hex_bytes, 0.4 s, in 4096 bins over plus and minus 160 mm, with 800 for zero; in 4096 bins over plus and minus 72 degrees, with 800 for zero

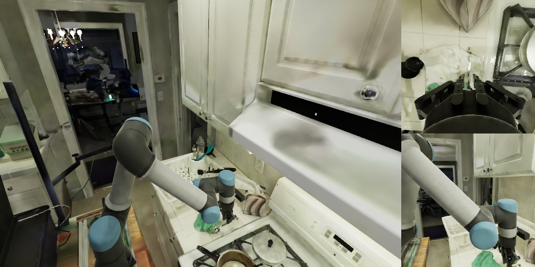R 135 869 726, 5 100 4, 53 0 -85, 22. Camera 917, 0 45 89, 100 0 0

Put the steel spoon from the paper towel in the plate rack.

7F78068D37FF8027FABD8
